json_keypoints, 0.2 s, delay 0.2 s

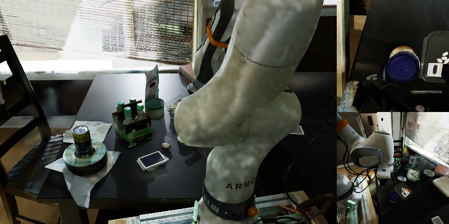R 285 -101 183, -1 0 -100, 99 14 -1, 88. Camera -491 229 772, 83 -15 -53, -18 -98 -1
{"arm": {"points": [286.3, -101.1, 302.5, 231.9, -108.9, 182.9, 339.0, -93.7, 182.1]}}

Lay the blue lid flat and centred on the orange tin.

{"done": true}
